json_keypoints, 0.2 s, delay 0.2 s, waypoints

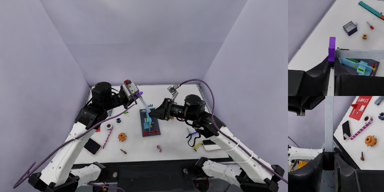R 219 -9 388, 40 89 -20, 49 -39 -78, 20. L 310 66 412, 54 -81 -24, -84 -47 -28, 8. Camera -55 41 878, 62 -2 -79, -4 -100 0
{"right": {"points": [171.0, -116.7, 412.6, 208.9, -1.5, 403.6, 228.4, -17.2, 372.6]}, "left": {"points": [245.4, 163.4, 440.9, 298.0, 59.7, 408.1, 321.2, 72.7, 415.8]}}

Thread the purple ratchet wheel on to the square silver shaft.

{"right": {"points": [169.9, -117.4, 411.6, 211.2, -4.9, 396.6, 224.3, -15.8, 375.4]}, "left": {"points": [244.8, 164.4, 439.8, 302.6, 63.5, 408.4, 319.2, 73.2, 414.1]}}
